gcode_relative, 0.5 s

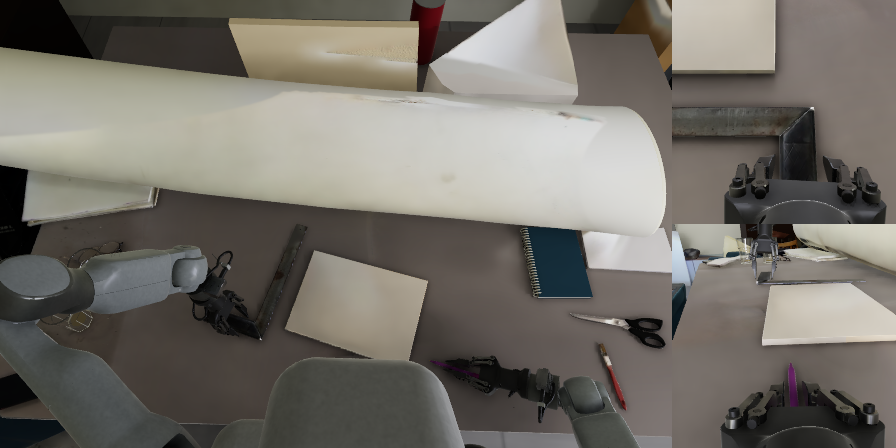R 263 -299 8, 27 87 -42, 96 -29 0, 22. L 353 241 16, -17 -32 -93, -94 32 6, 56. Camera 40 -20 1209, 46 1 -89, 3 -100 0

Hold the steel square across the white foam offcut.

T1 G91 G1 X19.1 Y-0.6 Z44.7 A0.2 B0.2 C-0.5 S44.0
T2 G91 G1 X2.8 Y5.7 Z58.1 A0.0 B0.0 C-0.1 S74.0
